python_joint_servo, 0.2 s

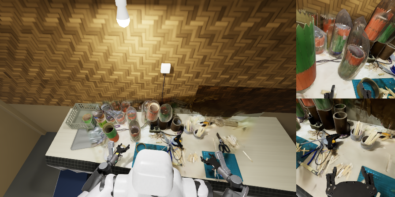R joints -43 15 60 -118 10 26 72, 253 -419 173, 74 33 -59, 38 -92 -4, 70. L joints 57 45 -10 -126 -52 5 -1, 326 253 122, 82 -33 -46, -22 -94 28, 70. Camera -62 32 1240, 64 3 -77, 5 -100 0
right.servo_j([-0.746, 0.256, 1.044, -2.061, 0.173, 0.450, 1.256])
right.gripper.move(0.070)
left.servo_j([0.989, 0.780, -0.174, -2.201, -0.903, 0.083, -0.015])
left.gripper.move(0.070)

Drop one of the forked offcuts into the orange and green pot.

left.servo_j([0.763, 0.953, -0.001, -2.188, -1.043, 0.300, 0.156])
